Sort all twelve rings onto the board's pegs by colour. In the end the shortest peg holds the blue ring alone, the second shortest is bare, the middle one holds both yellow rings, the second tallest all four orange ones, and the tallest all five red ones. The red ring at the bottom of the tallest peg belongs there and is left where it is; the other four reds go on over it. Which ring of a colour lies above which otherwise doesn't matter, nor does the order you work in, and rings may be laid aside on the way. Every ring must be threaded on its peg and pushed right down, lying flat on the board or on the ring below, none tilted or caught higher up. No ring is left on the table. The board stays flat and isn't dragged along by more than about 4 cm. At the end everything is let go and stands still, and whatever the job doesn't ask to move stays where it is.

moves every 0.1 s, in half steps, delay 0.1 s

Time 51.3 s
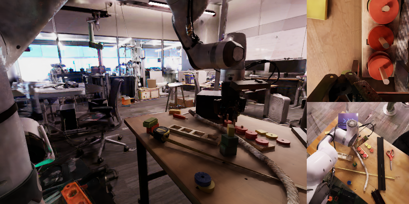C513 R580562404501600500402501478049e492448337

R500500500500500498483
R498500500500502500491
R498500500500502500492
R498500500500502500492
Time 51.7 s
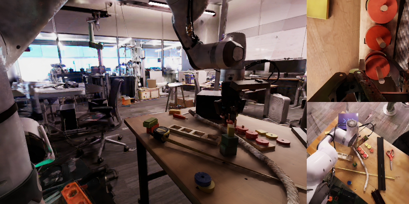C513 R580562404501600500402501478035e492448337

hold
R494488498500500502490
R490476493498500504490
R490458493
R490440493
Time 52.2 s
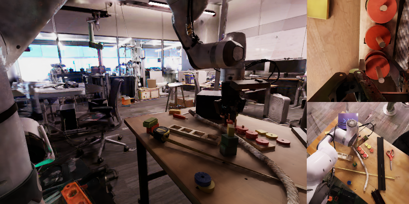C513 R580561404501600500402501478035e491447337

R490428493
R492424496
R494426492
R497428488500498502490
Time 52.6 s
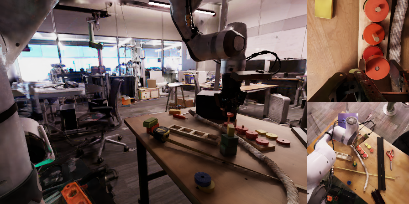C513 R580551404501600500402501478035e489443335

R503454456
R506478424
R502516424498496504490
R498542440500494504490
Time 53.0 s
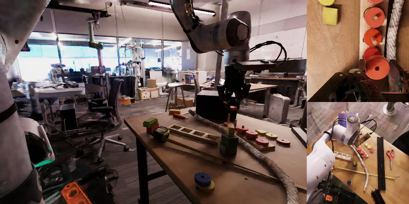C513 R581546399502600500402502479035e488440333

R494544470500494502490
R490536491500494500490
R494524502
R498516504
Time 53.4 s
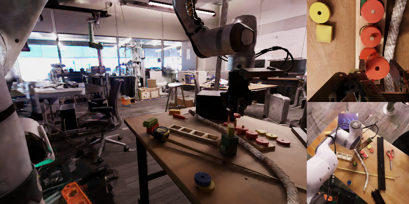C513 R581551393501600499402500479035e488439331

R502510504
R502508504
R504506504
R504506504
